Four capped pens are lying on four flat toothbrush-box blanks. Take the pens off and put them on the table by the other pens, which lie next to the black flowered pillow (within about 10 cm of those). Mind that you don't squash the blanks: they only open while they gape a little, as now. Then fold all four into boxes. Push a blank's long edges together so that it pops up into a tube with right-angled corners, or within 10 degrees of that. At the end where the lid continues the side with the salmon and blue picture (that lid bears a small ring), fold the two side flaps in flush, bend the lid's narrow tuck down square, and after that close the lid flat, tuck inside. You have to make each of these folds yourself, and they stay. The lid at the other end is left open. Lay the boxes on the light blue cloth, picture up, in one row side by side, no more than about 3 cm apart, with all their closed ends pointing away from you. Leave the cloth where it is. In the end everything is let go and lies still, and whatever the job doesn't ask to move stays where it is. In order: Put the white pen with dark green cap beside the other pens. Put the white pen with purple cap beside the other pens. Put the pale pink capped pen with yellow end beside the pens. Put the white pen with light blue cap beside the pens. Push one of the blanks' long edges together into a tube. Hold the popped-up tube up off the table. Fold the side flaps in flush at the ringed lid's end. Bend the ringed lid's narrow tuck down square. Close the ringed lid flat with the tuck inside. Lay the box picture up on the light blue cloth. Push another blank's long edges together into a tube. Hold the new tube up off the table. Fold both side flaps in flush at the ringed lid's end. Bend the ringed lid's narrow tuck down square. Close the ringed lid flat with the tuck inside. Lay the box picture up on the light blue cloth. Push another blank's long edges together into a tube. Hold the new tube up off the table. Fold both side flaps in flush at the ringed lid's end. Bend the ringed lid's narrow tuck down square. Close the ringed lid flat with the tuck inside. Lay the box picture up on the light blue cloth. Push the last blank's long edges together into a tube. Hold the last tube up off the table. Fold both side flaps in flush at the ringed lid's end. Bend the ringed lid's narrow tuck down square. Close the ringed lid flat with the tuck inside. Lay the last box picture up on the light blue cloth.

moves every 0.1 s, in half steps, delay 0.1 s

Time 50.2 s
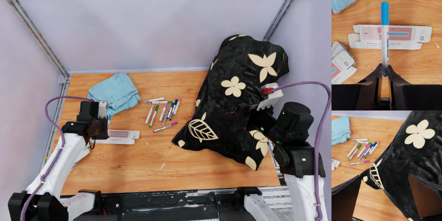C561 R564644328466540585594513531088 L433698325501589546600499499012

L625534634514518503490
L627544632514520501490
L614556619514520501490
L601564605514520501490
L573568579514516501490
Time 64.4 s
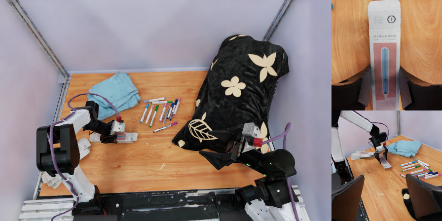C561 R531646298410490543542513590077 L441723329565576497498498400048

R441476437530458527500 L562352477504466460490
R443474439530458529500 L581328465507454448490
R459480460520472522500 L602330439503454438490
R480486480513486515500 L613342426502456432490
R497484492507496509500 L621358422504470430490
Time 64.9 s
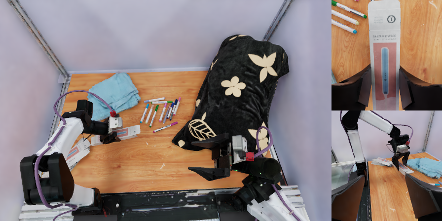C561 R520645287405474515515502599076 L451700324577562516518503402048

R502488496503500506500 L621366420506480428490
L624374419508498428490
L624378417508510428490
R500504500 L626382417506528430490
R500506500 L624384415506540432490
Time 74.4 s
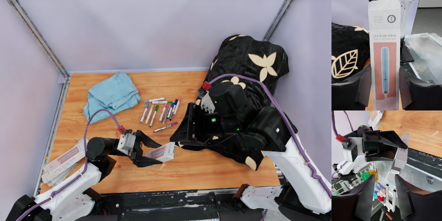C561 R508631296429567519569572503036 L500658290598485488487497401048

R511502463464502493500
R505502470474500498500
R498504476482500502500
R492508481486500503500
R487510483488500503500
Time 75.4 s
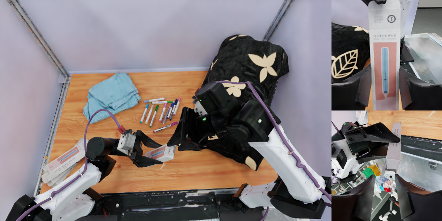C561 R506637293435576508575565489035 L500658290598485488487497401048

R499478486497500508494
R501480486497500508500
R501480486497500508500
R503480488497500508500
R501484488497498506500
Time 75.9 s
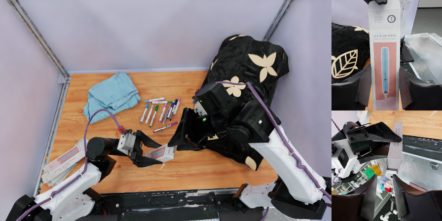C561 R506637293434575508574566488028 L500658290598485488487497401048

R499490492
R498494496
R498496498
hold
hold
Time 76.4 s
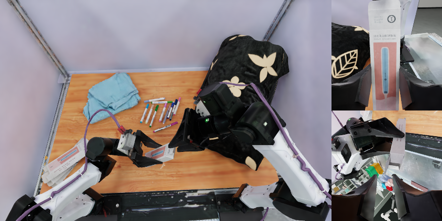C561 R506634292432573507572569488028 L500658290598485488487497401048

R500506502
R500508502
R500508502
R500506502
R500506502
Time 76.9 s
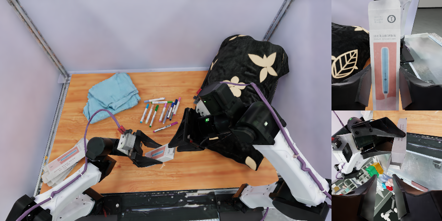C561 R506634292432573507572569488028 L500658290598485488487497401048

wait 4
R499504508
R497510514
R492514521
R488518525
R488518523
R486520519
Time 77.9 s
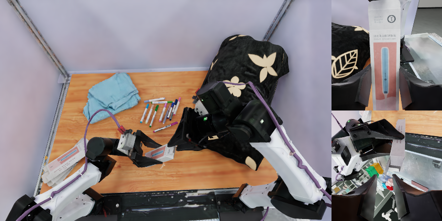C561 R506636293433574506573567487028 L500658290598485488487497401048

R487520513
R485522511
R485522507
R484520505504498504500
R486518505504498504500
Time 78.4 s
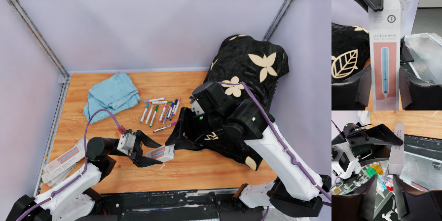C561 R504639294433574505573567486028 L500658290598485488487497401048

R487512509508500503500
R491506513508502503500
R493504515508504503500
R495506512508504501500
R497508510506504501500
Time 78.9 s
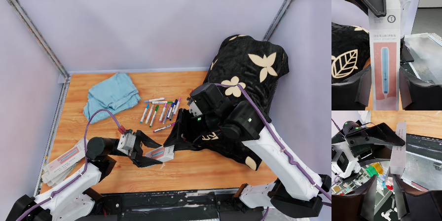C561 R503640294432573504572568487028 L500658290598485488487497401048

R499508510506504501500
R499504506
R500496504
R500492500
R500494498
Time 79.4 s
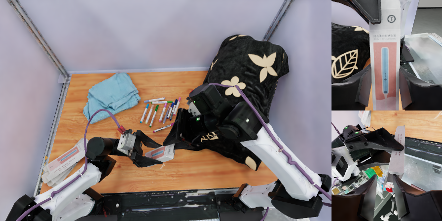C561 R502641296432573507572568488028 L500658290598485488487498401048

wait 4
R505498494
R507494491
R507492485
R508490481
R508492479
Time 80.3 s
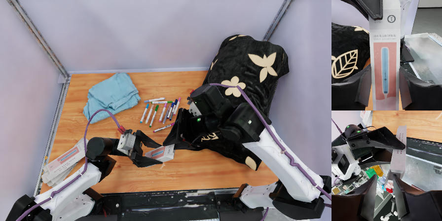C561 R502640295431572507571569489028 L500658290598485488487498401048

R508496481
R505500486
R505506490
R503512494
R502514498
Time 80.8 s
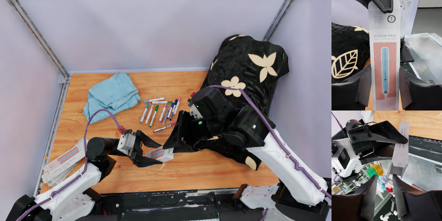C561 R502639292431572508571570489028 L500658290598485488487498401048

R500512498
R498508500
R498506500
R496504502
hold
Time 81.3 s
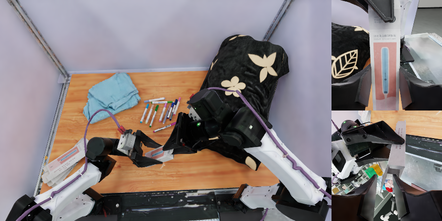C561 R502641292432573507572568488028 L500658290598485488487498401048

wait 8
R504496500
R508492499
R516482499
R524472498
R532458497
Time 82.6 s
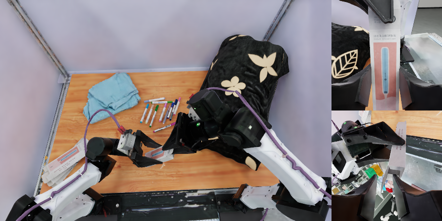C561 R502641292432573507572568488028 L500658290598485488487498401048

R538452497498498500500
R541456496500494498500
R539468491500490496500
R531488491515474493500
R525500492529462493500
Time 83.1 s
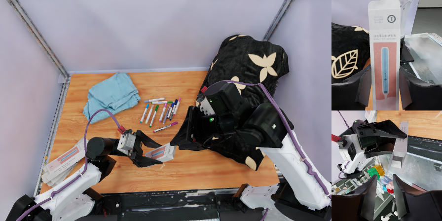C561 R508631292430571512570571491028 L500658290598485488487498401048

R518506496545450494500
R516506499556444497500
R514506501566438500500
R512504503574434503500
R508504505578434505500
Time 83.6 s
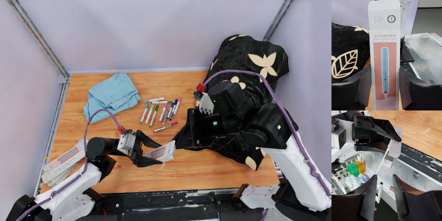C561 R511633292430570512570566527028 L500658290598485488487498401048

R501504508578434507500
R493508509578432507500
R485510511578432507500
R475512514576434507500
R469514513574436509500
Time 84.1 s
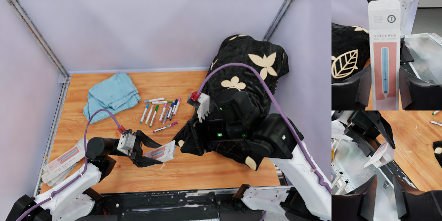C561 R513636292424564515552544573028 L500658290598485488487498401048

R465510515568442508500
R465508515561446509500
R467502513551454509500
R471502509543460508500
R477498506534468507500
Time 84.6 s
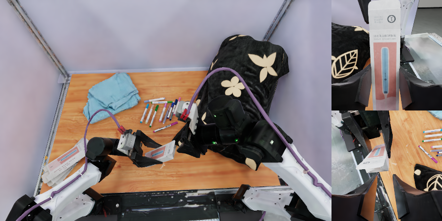C561 R510641294420559513527516595028 L500658290598485488487498401048

R482494502527474508500
R486492499517482508500
R488490497511486507500
R488490495508488505500
R490494495504490504500
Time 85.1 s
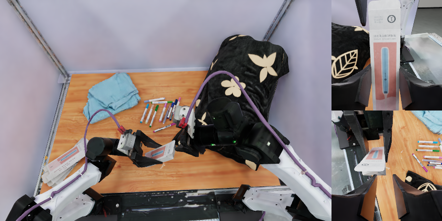C561 R508641295418556513518504598028 L500658290598485488487498401048

R490496495502490502500
R492496497502492502500
R494498497
R494498501
R496500502
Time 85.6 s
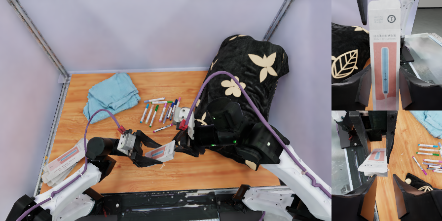C561 R507640294417554510514502599028 L500658290598485488487498401048

R496500504
hold
R500496502
R500494500
R502492500
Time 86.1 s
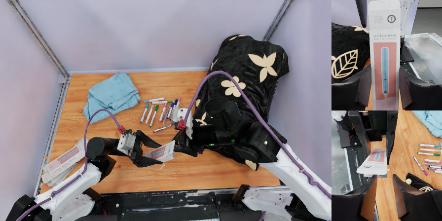C561 R507641294417555509513503599028 L500658290598485488487498401048

R502494500
R502496500
hold
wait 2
R498504500499502508500
R494508497501502516500
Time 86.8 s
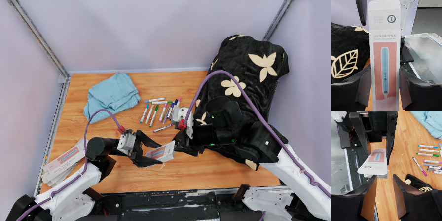C561 R507640294417554510513502599028 L500658290598485488487498401048

R492512497502502520500
R492512497500502520500
R488504501501502516500
R486506505499500512500
R486510503497500506500
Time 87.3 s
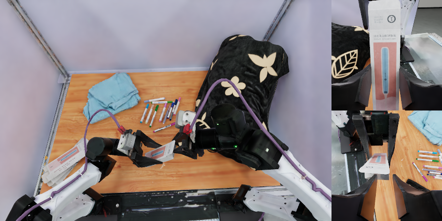C561 R506642294412546511513501599028 L500658290598485488487498401048

R488516503496502504500
R490518501494502501500
R490522501494502499500
R492522499494502499500
R494520497494502497500
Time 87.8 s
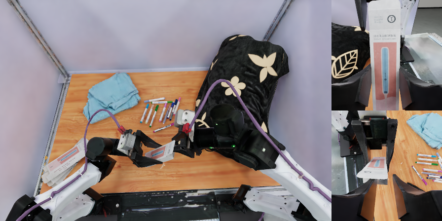C561 R504641295411543512513500599028 L500658290598485488487498401048

R496522500494502497500
R498518500494502497500
R500520502494502497500
R500520500494502497500
R500518500494502497500
